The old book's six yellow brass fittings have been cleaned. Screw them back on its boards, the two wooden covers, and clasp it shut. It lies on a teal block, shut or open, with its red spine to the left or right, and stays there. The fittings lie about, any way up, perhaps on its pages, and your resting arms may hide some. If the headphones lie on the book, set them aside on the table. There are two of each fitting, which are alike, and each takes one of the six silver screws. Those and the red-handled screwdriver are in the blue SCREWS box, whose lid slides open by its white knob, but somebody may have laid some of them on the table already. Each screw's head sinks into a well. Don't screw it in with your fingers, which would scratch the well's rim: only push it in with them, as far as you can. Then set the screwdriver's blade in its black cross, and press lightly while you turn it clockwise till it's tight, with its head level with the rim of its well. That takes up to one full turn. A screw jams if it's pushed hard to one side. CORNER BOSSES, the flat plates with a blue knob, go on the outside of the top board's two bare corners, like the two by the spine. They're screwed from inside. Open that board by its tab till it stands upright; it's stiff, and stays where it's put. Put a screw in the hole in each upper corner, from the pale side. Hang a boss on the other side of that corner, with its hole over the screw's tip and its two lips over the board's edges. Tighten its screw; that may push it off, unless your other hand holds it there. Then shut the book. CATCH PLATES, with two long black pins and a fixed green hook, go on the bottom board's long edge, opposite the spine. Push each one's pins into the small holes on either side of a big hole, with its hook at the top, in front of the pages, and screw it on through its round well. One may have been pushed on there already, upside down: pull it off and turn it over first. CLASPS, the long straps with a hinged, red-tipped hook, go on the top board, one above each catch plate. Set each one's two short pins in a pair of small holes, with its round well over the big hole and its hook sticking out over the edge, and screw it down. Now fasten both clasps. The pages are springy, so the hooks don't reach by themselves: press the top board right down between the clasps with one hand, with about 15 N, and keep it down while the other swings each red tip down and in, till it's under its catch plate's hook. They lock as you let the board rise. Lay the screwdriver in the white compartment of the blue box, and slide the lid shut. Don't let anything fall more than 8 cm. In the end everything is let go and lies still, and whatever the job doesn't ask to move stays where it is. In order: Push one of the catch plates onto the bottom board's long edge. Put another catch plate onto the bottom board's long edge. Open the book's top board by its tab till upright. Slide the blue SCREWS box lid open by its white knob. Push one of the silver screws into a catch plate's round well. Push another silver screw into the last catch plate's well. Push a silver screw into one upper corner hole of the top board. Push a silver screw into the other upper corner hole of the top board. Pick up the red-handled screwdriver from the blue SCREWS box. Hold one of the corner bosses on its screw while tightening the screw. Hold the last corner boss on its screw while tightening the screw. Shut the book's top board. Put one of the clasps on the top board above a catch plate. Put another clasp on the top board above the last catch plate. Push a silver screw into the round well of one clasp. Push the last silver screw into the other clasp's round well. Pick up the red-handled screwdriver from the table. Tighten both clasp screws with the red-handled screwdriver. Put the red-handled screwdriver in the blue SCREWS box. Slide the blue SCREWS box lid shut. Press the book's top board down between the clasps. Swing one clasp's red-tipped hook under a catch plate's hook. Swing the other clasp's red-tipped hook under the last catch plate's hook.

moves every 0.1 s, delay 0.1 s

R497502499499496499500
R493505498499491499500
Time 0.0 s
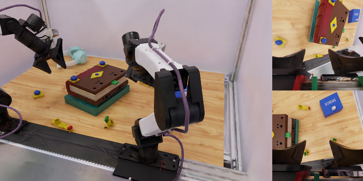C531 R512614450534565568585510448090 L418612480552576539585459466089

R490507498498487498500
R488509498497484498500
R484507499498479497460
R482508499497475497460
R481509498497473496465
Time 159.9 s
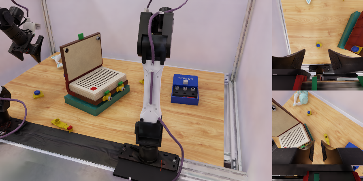C531 R508604512453553570587518545025 L381612504518582555595500468089

R537525487481511495500
R541527486480512494500
R543530482478513494500
R536524484481511495500
R541527483479512495500
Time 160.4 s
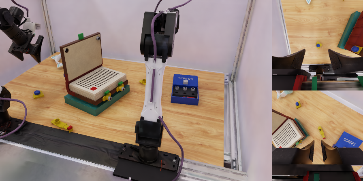C531 R521610512467569564594518529025 L381612504518582555595500468089

R543529480477513494500
R536524482481511495500
R540528480479513495500
R542529477477514495500
R536523481481512496500
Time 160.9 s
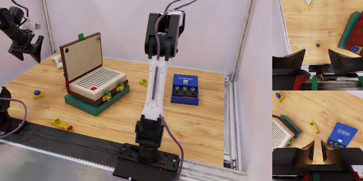C531 R533617511479581554598515515025 L381612504518582555595500468089

R539527479479514496500
R540529474477515496500
R534523477481513497500
R538526475479514496500
R539528472478515496500
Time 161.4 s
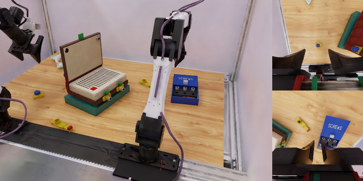C531 R545624510491590542600509502025 L381612504518582555595500468089

R535523476480514497500
R533524474480513497500
R529522471480513498500
R526518472482512498500
R523517473484511499500
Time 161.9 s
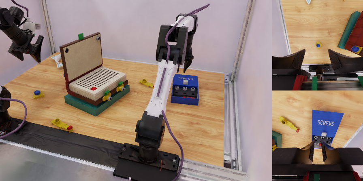C531 R556630510501596529600502491025 L381612504518582555595500468089

R520515472485510500500
R516512474487509500500
R510512476489507501500
R505512477490505501500
R503514479492504502500
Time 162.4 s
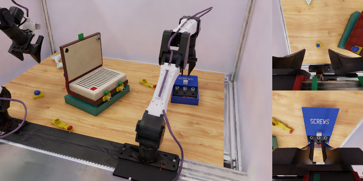C531 R560633507504597523599499486025 L381612504518582555595500468089

R502516480492504502500
R501514482493503501500
R503504486496503500500
R504500487497503500500
R504496487497503500500
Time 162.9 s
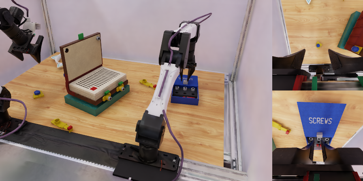C531 R560640506503598518599500486025 L381612504518582555595500468089

R503494487497503500500
R502494486497503500500
R503494486497503500500
R502494486497503500500
R503492490498503500500
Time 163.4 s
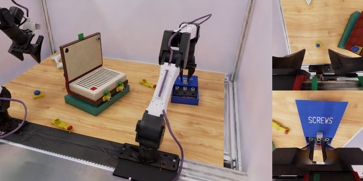C531 R560640504503599517599500486025 L381612504518582555595500468089

R503492492
R502496494
R501499497
hold
R500499502
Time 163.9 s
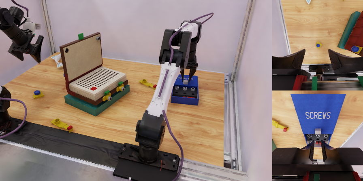C531 R560638501503599514599500483025 L381612504518582555595500468089

R500499503
R500500503
R500501502
R499502502
R499502502
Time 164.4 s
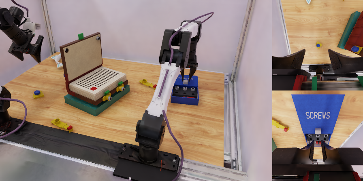C531 R561637502503599515599499483025 L381612504518582555595500468089

R499503501
R499503501
R499503501
R499503501
R499503501
R499503501
R499503501
R498508501
R497512501500500499500
R498517501
R498519498
R502511499501502498500
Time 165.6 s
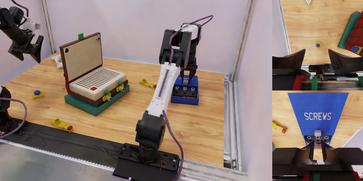C531 R560643501503599513598500482025 L381612504518582555595500468089

R505506499502502498500
R506501499503502497500
R506498499503501498500
R502497499503500498500
R501497500503500498500
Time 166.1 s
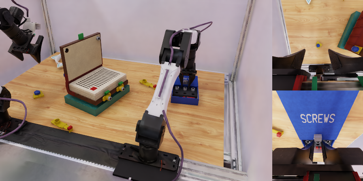C531 R560647501503599513598500482025 L381612504518582555595500468089

R500499498502499498500
R500497499
R500495500502499498500
R501494500502499498500
R501494500502500498500
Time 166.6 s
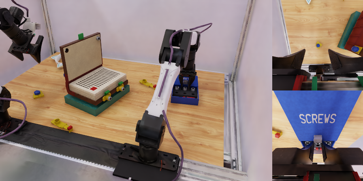C531 R560649501503599513598499482025 L381612504518582555595500468089

R502494500502500498500
R501494500502500498500
R501494500
R501495500
R501496499
hold
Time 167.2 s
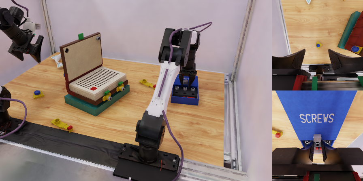C531 R561647501505599516598498482025 L381612504518582555595500468089

R499501498
R499502498
hold
hold
R499501499500499500475
R499501499500499500475
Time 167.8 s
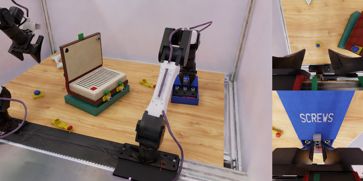C531 R561647501505599516598498481016 L381612504518582555595500468089

R500500500500499500484
R500500500500500500485
R500500500499500500485
R502489500
R504478499500501500490
R504473500
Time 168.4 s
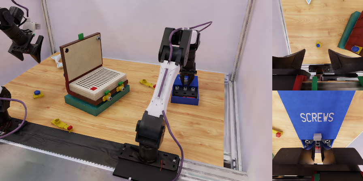C531 R561645501505599516598498481016 L381612504518582555595500468089

R501477498499500501490
R480473495504496505490
R459467492510492509490
R442461488515489512490
R435450494523487514490
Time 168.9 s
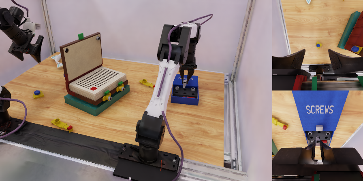C531 R557637497502599517598501483016 L381612504518582555595500468089

R439453505526487513490
R446464507524489513490
R454477507520491513490
R456484504518491513490
R454482503518491513490
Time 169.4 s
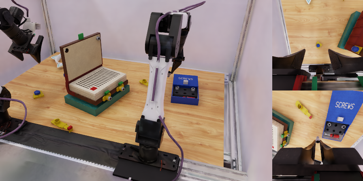C531 R536621491486591540599516498016 L381612504518582555595500468089

R455479504518491512490
R454475505520491513490
R452476504520491513490
R456481503518491513490
R454481502518491513490
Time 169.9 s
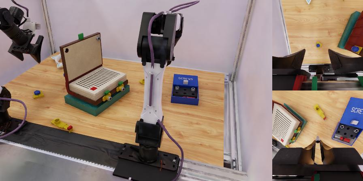C531 R522615488474581553597524510016 L381612504518582555595500468089

R453480503519490514490
R455482503517491513490
R453480502518490514490
R452479503519490514490
R456482502517491513490
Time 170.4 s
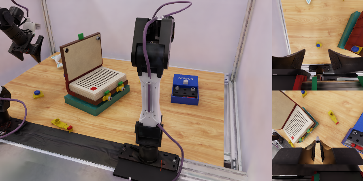C531 R506610484460566564591532525016 L381612504518582555595500468089

R454481501518491514490
R453479502519490514490
R456482501517491513490
R454479502518491513490
R453477502520491513490
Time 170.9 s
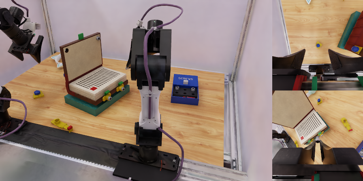C531 R490606480447549570585536539016 L381612504518582555595500468089

R459480502518492512490
R457478502518492512490
R457475503519493512490
R457477502518493511490
R456479502518493512490
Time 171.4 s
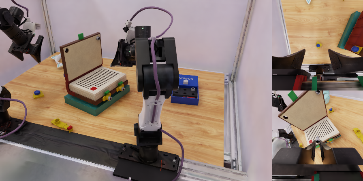C531 R474603477435530570575537555016 L381612504518582555595500468089

R457478504518494512490
R459480504517495512490
R458478504517495512490
R458478504518496512490
R458478504517496512490
